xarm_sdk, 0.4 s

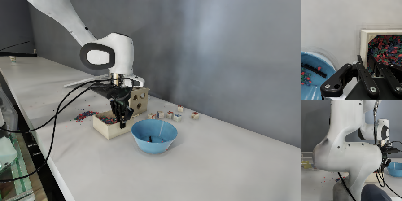R 395 -249 50, 0 0 -100, 2 100 0, 24. Camera 64 -729 359, 68 65 -33, 71 -71 6
arm.set_servo_cartesian([395.0, -248.8, 49.9, 179.9, 0.0, 179.0])
arm.set_gripper_position(229)

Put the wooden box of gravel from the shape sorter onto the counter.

arm.set_servo_cartesian([396.1, -249.9, 55.0, 180.1, -0.3, 179.0])
arm.set_gripper_position(230)
